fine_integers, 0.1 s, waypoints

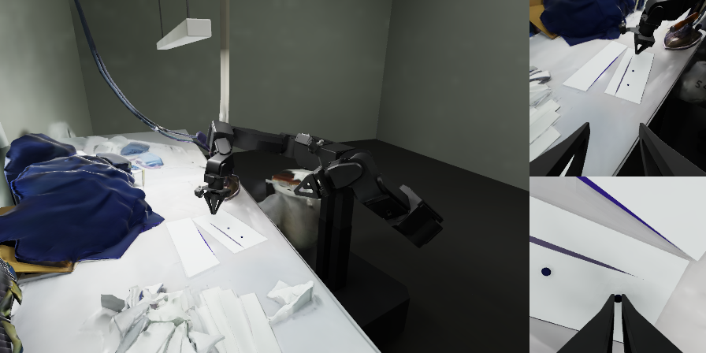R 614 -32 43, 17 8 -98, 45 -89 1, 7. L 522 365 251, 38 -77 -51, -90 -44 0, 50. Base. Camera 1052 998 585, -51 -79 -34, -84 54 0
61435,-3243,4262,-30096,-7129,-2898,683,52175,36469,25128,19930,-12435,11399,4950,0,0,0

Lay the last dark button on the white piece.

61434,-3233,3952,-30110,-7129,-2890,0,52209,36427,25034,20033,-12397,11397,5030,-3,3,-3
